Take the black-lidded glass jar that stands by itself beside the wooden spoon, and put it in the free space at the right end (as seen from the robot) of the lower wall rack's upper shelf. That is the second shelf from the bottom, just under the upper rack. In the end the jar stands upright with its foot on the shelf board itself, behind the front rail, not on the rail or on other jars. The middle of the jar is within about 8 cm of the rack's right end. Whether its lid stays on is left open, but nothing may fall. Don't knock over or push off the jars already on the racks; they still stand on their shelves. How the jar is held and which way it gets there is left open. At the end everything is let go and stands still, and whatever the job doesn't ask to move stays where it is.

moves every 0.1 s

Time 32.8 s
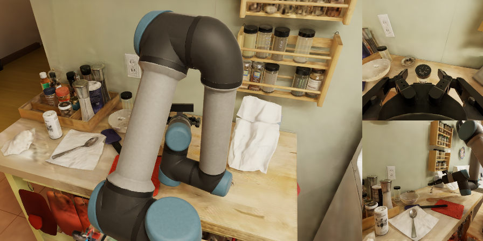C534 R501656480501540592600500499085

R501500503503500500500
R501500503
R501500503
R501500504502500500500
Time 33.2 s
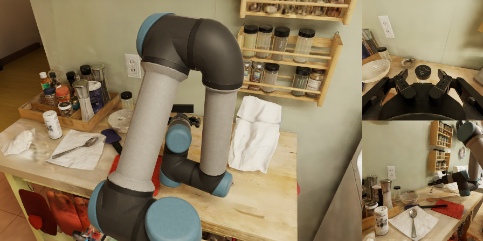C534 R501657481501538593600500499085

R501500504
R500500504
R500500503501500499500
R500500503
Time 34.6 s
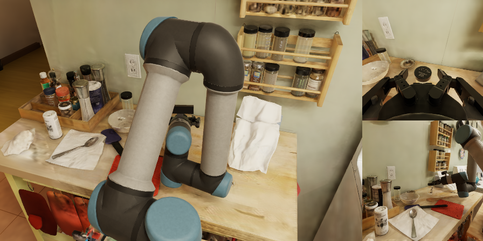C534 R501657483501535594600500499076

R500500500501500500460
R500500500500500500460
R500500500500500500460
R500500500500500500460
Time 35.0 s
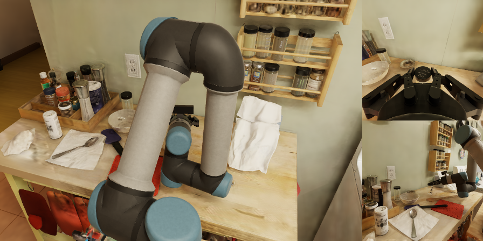C534 R501657483501534594600500499047

R500500500500500500460
R500500500500500500460
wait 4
R500498500
R500495500
R500490500
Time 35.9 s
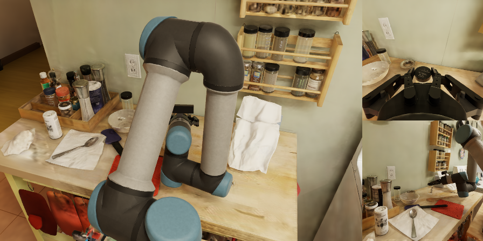C534 R501656483501535594600501499047

R500487500
R500485500
R500484500
R500489500
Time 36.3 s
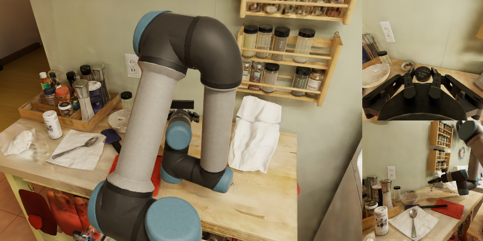C534 R501652483501535594600501499047

R500494500
hold
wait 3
R502496500
R508488500500501499490
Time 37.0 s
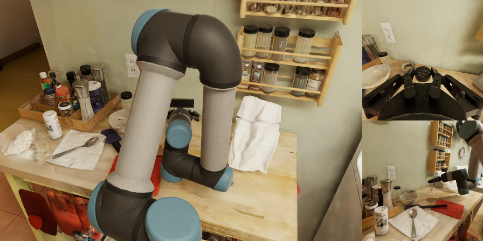C534 R501650483501534594600500499047

R517476500500503500490
R526463500500504500490
R532453497500505500490
R535446492500505499490
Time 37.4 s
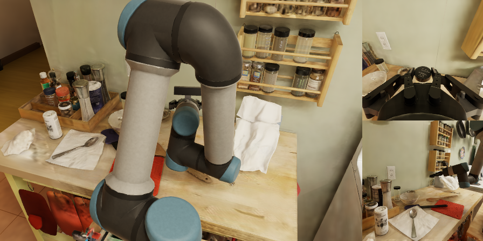C534 R510637482506535594600500494047

R535443486500506500490
R534441481500506500490
R530442476500506500490
R525446473500506499490
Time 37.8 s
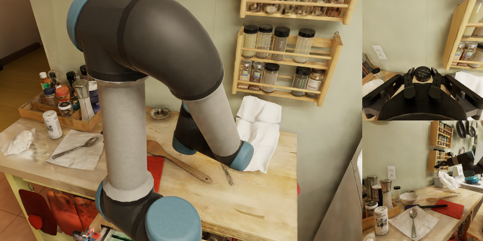C534 R521616476513535593599500486047

R519452471501506500490
R514460472501505500490
R510468474500504500490
R506477480500503500490
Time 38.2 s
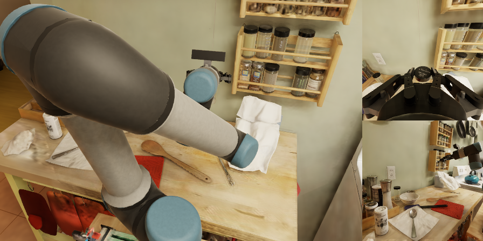C534 R526602466518534592598500481047

R503486487
R502495495
hold
hold
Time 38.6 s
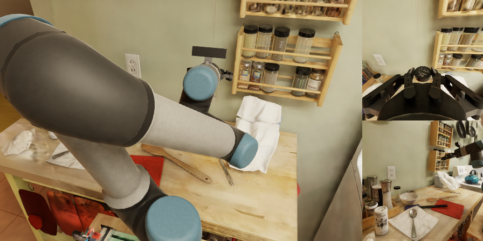C534 R527599464519534592598500480047

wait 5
R511497501499502500490
R539489504499505500490
R579477505499509500490
R615467499499512500490
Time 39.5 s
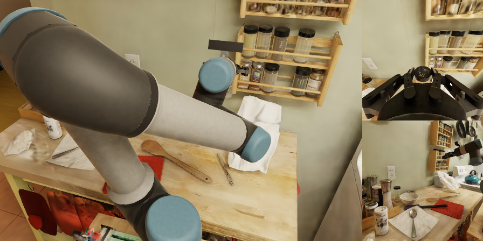C534 R545594465526535590596500472047

R636460486499514500490
R641458470500515500490
R631461459500514500490
R607468456500512500490
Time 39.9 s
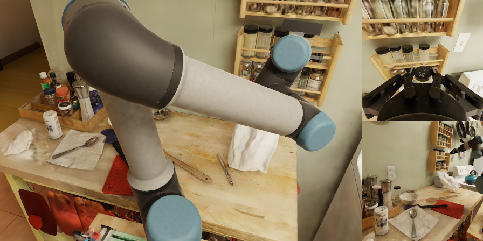C534 R593580455541536584590500456047

R569478467500508499490
R531490484500504499490
R507497497
hold
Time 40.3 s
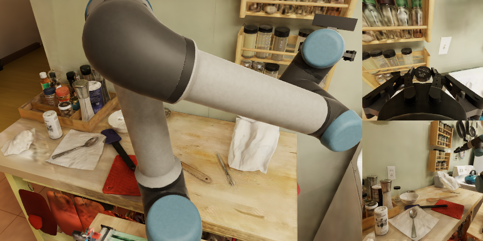C534 R606577448546535581587500451047

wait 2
R500493502504499499490
R501487503508499498490
R501483504511499497490
R501486504509499497490
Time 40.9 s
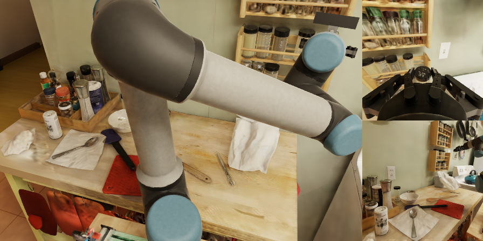C534 R606572450546526585588502452047

R501487505509499497490
R502487505509499497490
R503485506511499497490
R502487505509499498490
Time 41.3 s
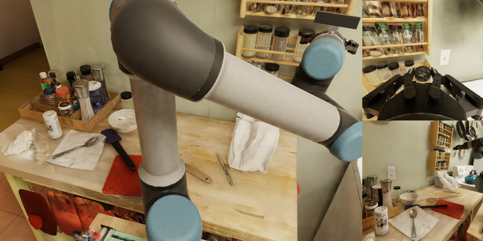C534 R606567451545514588588504454047

R503488507508499498490
R503488508508499497490
R503489510509499497490
R503490511509499497490
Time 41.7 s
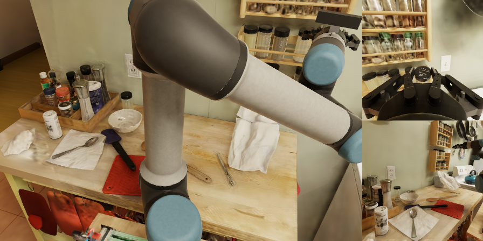C534 R608563454545503589589506455047

R504491513508499497490
R503493510506499498490
R503495510505499498490
R503496512506499498490
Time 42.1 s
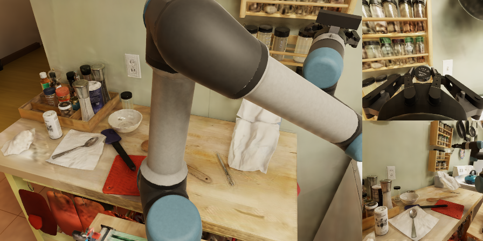C534 R609560458544495590590506456047

R504497515506499497490
R504499515506499497490
R504502514505499497490
R505504515505499498490
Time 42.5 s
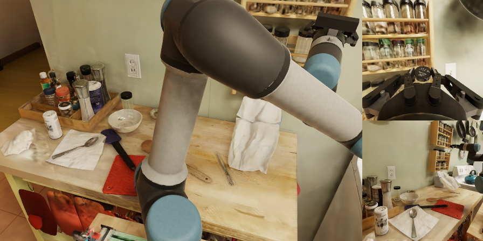C534 R611560463543487589590506458047

R504507514505498498490
R504508513505498498490
R503510510504499498490
R503511509503499498490
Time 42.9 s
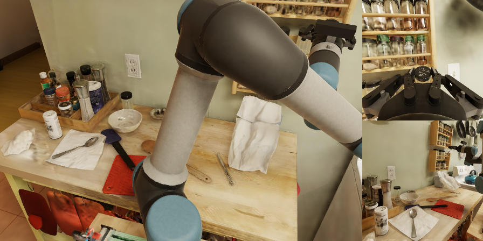C534 R612563467541481589591506460047

R502512509501498498490
R503513510498497499490
R502510511493496501490
R503507511489496502490
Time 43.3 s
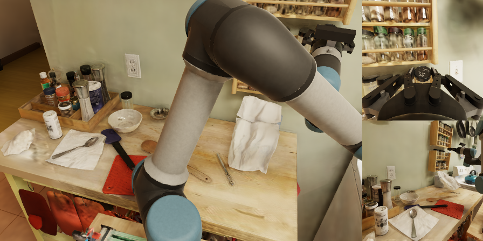C534 R613567470537485591593504463047

R502503511487495502490
R503500509487495502490
R503499508487495502490
R503499507487495502490
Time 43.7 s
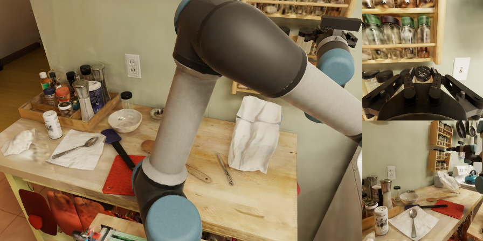C534 R615569474532502595595501468047

R503500507489494502490
R502499506491494502490
R502499505493495502490
R502500504494495501490
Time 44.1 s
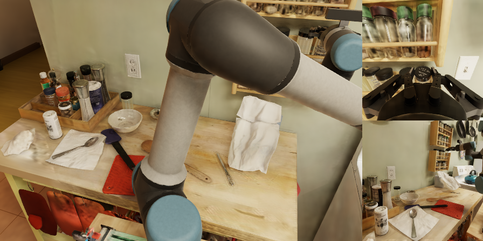C534 R616570476525514596597501475047

R502500504495495500490
R502500503496495500490
R502501503496496500490
R501500502497497500490
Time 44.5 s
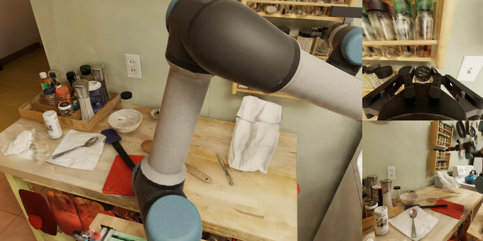C534 R617571478519519596598500481047

R501500501497497500490
R500500501497497500490
R500500502497497499490
R500499502497497499490
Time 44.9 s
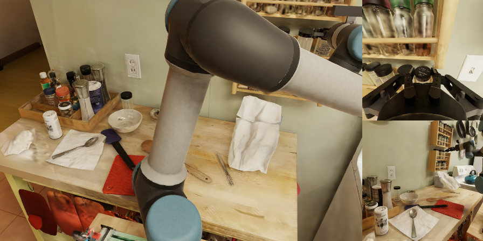C534 R617572478516523596599500484047

R500499502498497499490
R499499501498497500490
R499499501498498500490
R500499501498498500490
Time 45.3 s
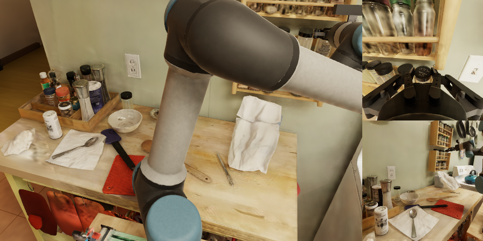C534 R617573479512526596599500487047

R500499501498498500490
R500499502498497500490
R500500502497498500490
R500500502497498500490
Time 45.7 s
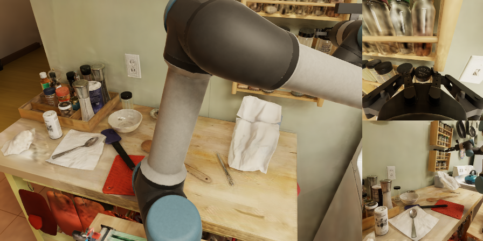C534 R618573479510529595599500490047

R500501501497498500490
R500501501498498500490
hold
hold
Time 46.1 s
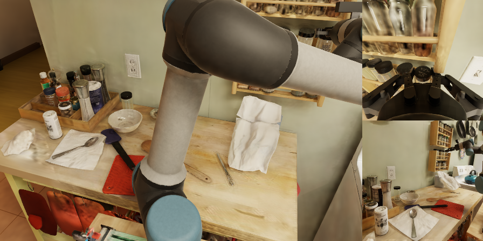C534 R618573480508531595600499492047

hold
hold
R500500501499500500514
R500500501499500500509
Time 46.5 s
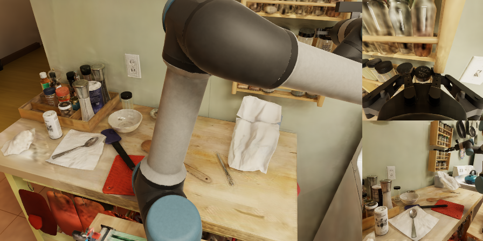C534 R618573480508532594600500492050

R500501500500500500509
R499500500
hold
hold
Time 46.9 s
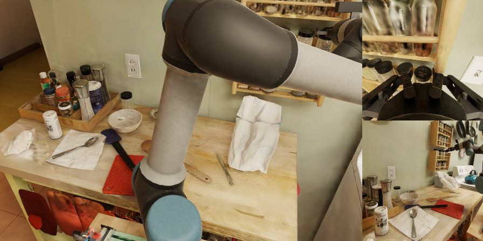C534 R618573480508532594600500492056

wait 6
R500499496
R500499492
R499499487
R499498485
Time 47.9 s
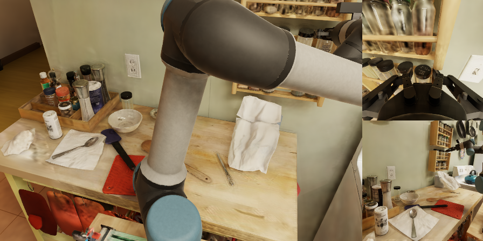C534 R617573477508532595600500492056

R498498484
R499498484
R498498484500500500508
R499498484500500500508
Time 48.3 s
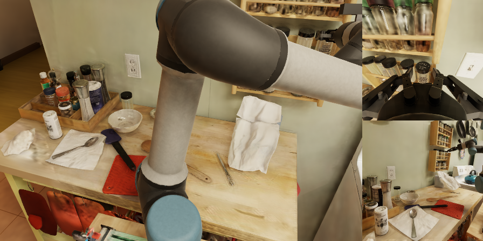C534 R617573472508532595600500492060

R499498488500500500508
R499497490500500500516
R499496490500500500516
R499496490500500500515
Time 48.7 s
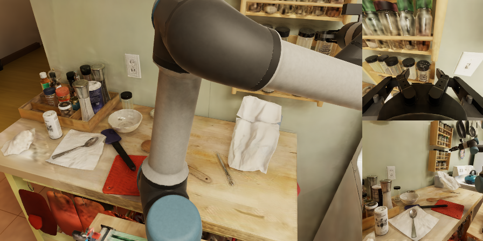C534 R617572468507532595600500492078

R499493490500500500509
R499490490500500500505
R499487490500500500506
R500486492
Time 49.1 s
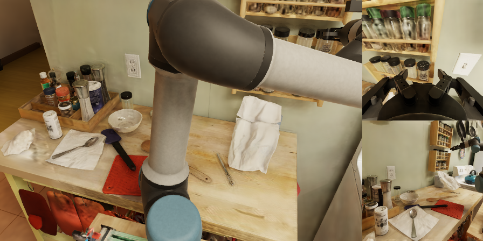C534 R616569465507532595600500493085

R500485494
R500484495
R500488496
R500493498
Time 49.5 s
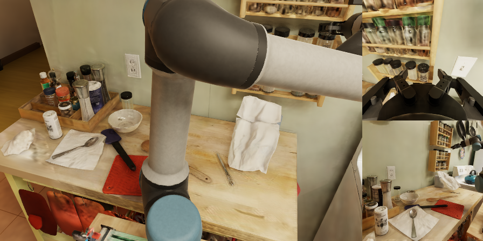C534 R616565464507532595600500493085

R500497498
R500498499
R500498499
hold
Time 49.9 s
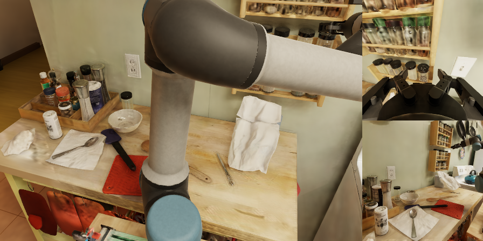C534 R616565464507532595600500493085

hold
hold
hold
hold
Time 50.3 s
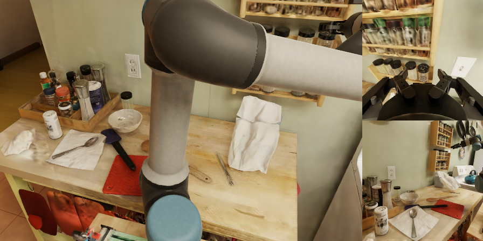C534 R616564464507532595600500493085

hold
hold
hold
hold
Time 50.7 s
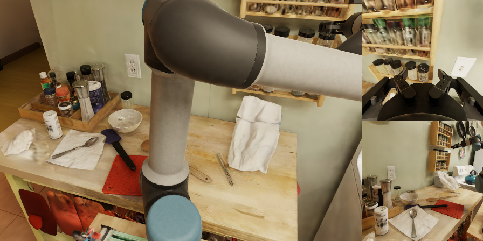C534 R616564464507532595600500493085

done
